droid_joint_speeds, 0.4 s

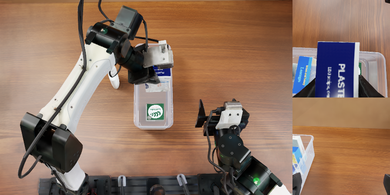R joints 43 21 17 -16 41 11, 232 -186 213, 96 0 -26, 1 -100 3, 94. L joints -27 106 101 -71 34 57, 318 -5 230, -6 -59 -80, -100 -2 9, 39. Camera 31 27 911, 30 0 -95, -2 -100 0

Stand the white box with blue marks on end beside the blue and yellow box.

[-1.70, -0.06, 0.19, -0.33, -1.58, -0.49, 0.00, 0.01, -0.04, -0.09, 0.10, -0.04, 0.08, 0.63]
